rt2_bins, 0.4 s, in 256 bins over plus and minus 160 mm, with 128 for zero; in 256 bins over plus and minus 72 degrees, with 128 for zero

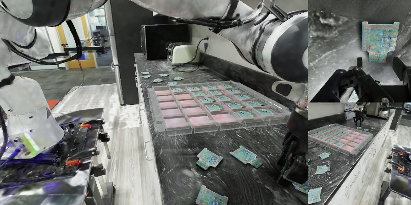R 665 -350 15, -4 5 -100, -73 -68 0, 55. Camera 334 -521 324, 17 88 -45, 98 -21 -3

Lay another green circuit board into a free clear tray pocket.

0 126 129 127 128 128 128 94
